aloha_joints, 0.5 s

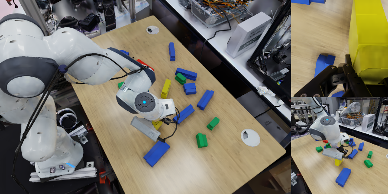R joints -6 2 6 -152 60 167 -89, 470 -15 73, 31 20 -93, -54 84 0, 32. Camera 244 -407 978, 19 50 -85, 94 -35 0
[-0.097, 0.029, 0.112, -2.646, 1.039, 2.908, -1.552, 0.36]

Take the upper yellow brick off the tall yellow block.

[-0.029, 0.127, 0.024, -2.456, 0.050, 2.628, -0.596, 0.00]
